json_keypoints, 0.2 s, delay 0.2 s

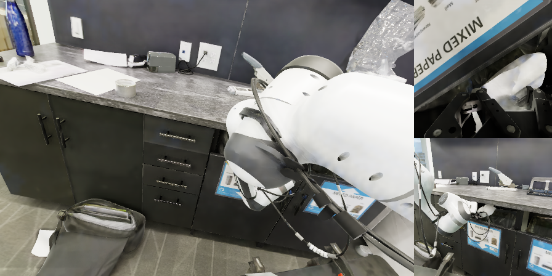R 701 -51 -142, 79 -32 -53, 58 68 45, 54. Camera 26 377 372, 80 -26 -54, -18 -97 18
{"arm": {"points": [606.7, -12.3, -79.1, 679.6, -76.2, -159.0, 722.5, -26.2, -125.6]}}

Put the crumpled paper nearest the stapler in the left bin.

{"arm": {"points": [632.9, -16.7, -78.6, 722.4, -64.9, -144.5, 740.7, -40.4, -128.7]}}
